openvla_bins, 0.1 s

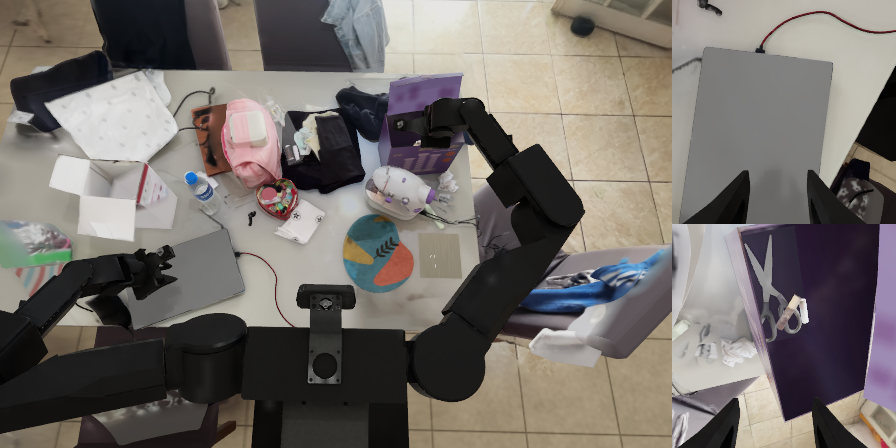R 251 -233 1044, 6 3 100, 5 -100 2, 45. L -410 122 974, 38 10 92, 48 83 -29, 34. Camera 1172, 0 -32 -95

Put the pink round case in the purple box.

116 132 127 128 126 135 118 128 128 128 128 128 128 87
